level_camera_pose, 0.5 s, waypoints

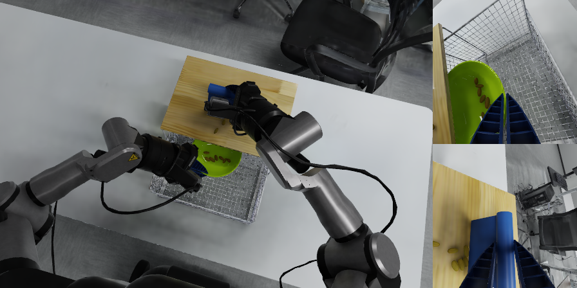R 34 774 386, -40 62 68, 22 -65 72, 26. L -39 893 196, 64 76 -8, -53 36 -77, 3. Camera 1054, 0 95 30, 100 0 0
R509694347460562568522435572026 L490723299564576492447536423003

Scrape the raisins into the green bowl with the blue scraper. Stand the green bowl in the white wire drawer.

R505695333458567562523442578000 L490723299564577492447536423000
